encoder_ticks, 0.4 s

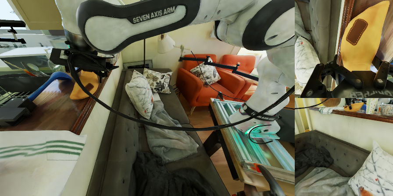R joints 16 49 -3 -51 -11 119 81, 841 165 774, 35 -13 -93, 84 49 24, 88. Camera 484 483 992, 18 -76 -62, -97 -25 3
2226,2603,2015,1464,1918,3406,2967,88

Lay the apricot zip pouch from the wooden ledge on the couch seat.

2217,2627,2018,1480,1924,3428,2961,88
